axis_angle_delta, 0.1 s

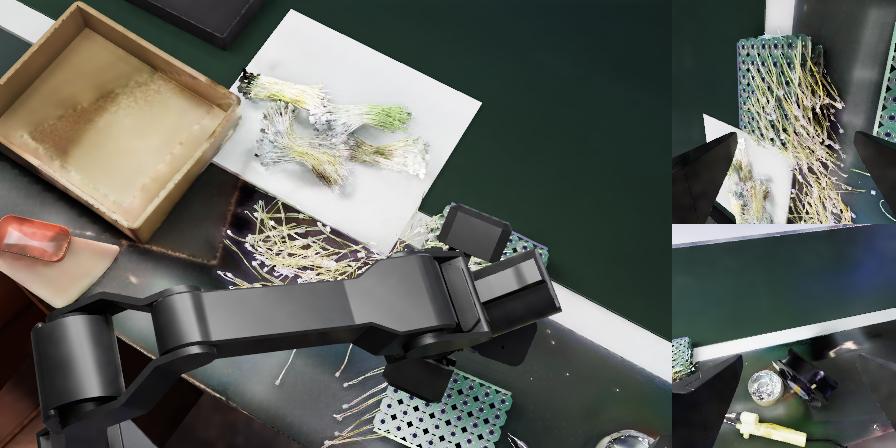R 354 -232 284, 78 -1 -63, -1 -100 1, 86. L 386 73 111, 49 16 -86, -81 -28 -51, 86. Camera 76 -55 975, 30 28 -91, 69 -73 0

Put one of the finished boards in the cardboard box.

right position: 0.0 0.0 0.0; gripper: 8.6
left position: -0.2 -0.9 -0.7; rotation: 0.68 0.13 -0.72 3.7
